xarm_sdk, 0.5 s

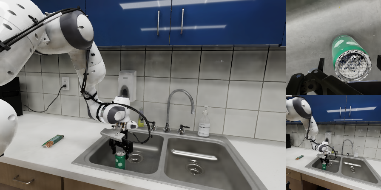R 578 -59 -42, -3 1 -100, 25 97 1, 87. Camera -101 -347 432, 96 24 -15, 25 -97 3
arm.set_servo_cartesian([578.2, -59.1, -41.5, 179.7, -1.6, 165.7])
arm.set_gripper_position(850)

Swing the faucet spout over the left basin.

arm.set_servo_cartesian([575.8, -60.0, -19.3, 179.8, -2.0, 165.8])
